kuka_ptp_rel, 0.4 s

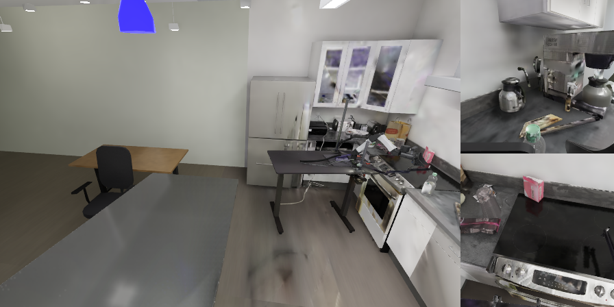R joints -53 122 91 35 -5 0, 402 -507 279, 67 -74 5, -74 -67 0, 72. Camera -1132 -2548 1230, -13 90 -42, 99 14 0

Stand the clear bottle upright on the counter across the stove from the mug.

END
